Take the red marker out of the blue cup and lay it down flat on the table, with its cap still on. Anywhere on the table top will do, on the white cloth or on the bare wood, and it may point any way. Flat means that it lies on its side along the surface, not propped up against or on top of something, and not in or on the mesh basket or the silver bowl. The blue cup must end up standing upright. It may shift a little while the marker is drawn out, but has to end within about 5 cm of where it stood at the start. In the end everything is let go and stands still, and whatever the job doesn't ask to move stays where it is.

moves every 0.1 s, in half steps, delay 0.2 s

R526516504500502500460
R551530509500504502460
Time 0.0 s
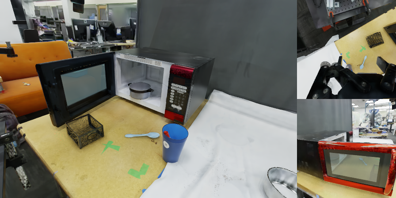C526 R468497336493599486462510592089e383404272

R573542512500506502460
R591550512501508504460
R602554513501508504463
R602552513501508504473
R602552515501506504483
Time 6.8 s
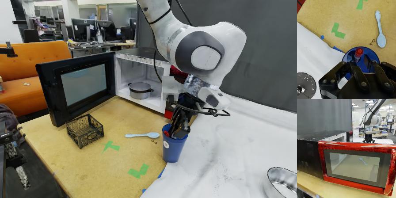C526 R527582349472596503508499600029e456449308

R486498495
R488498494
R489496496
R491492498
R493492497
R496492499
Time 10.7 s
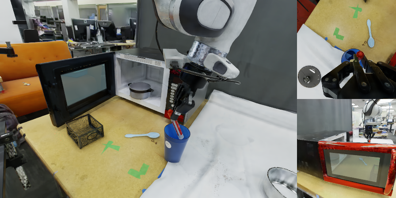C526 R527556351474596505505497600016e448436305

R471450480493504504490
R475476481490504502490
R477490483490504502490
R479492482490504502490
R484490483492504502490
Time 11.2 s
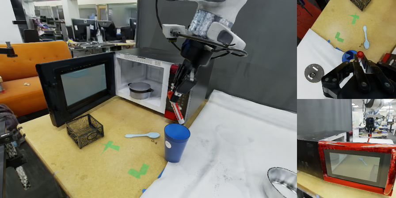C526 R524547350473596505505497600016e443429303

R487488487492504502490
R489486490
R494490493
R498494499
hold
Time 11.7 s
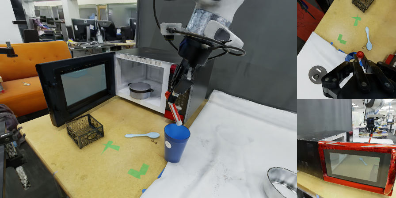C526 R522546349472596502507500600016e443429303

hold
R502504501
R502504501
R502504501
R502504501
R502504501
R502504501
R502504501
R478482487498504484490
R454460470495510468490
R430464455491516455490
R406468448492518448490
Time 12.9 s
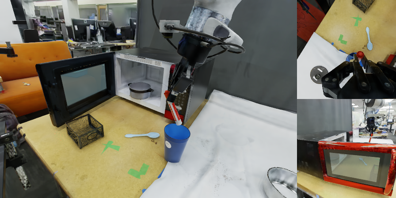C526 R522545347477597500509502600016e438425302

R414476457495512462490
R416506458498512466490
R429532459498512466490
R443544460498512466490
R447560467498512466490
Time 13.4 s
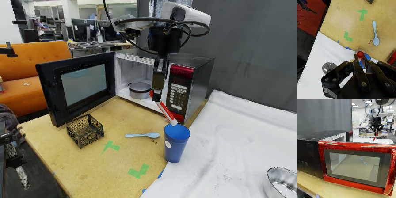C526 R510544340501600495518505598016e423414297

R453566474499510467490
R458570479499510467490
R469550489500508475490
R478558495501508477490
R487568497501508477490
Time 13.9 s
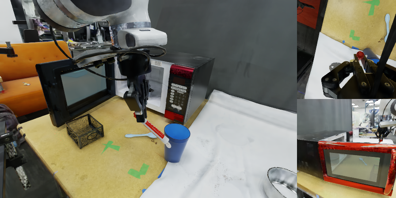C526 R501558334520597489525505597016e420413298

R491584498500508475490
R494574499502506481490
R497582503500506484490
R503586505500506482490
R507594504499506478490
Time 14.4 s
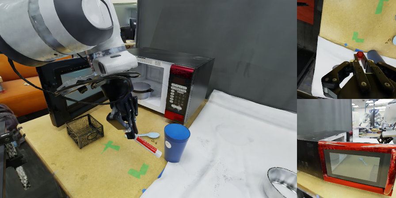C526 R496570331531594487530503595016e420418310

R514574509498504482490
R521582511495502481490
R528582514495502481490
R529574512498500482490
R529576510497500486490
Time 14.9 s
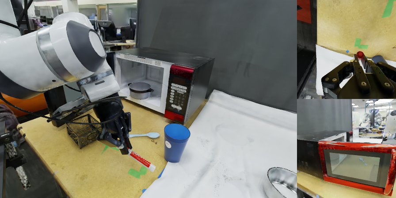C526 R494584331540590484535501594016e415434333

R527570510500498492490
R525562511501498494490
R523550511
R517544512
R512540516
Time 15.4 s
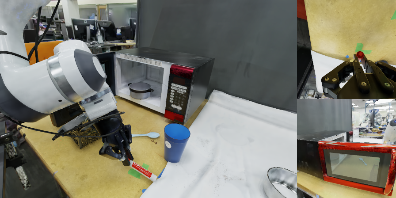C526 R496593330544588482536502593016e410449346

R508538517
R504538518
R502540518
R500544516
R500542516
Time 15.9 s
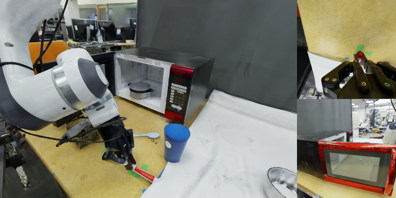C526 R497596330546587481536501593016e410454348

R499538515
R499534515
R499530515
R499528513505498503490
R499526513505498503490
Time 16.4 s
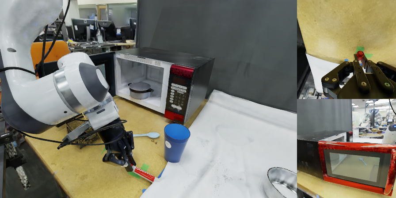C526 R497598330546587481535501594016e410457349

R499524513
R500520510
R502512508
R503504505
R503498503
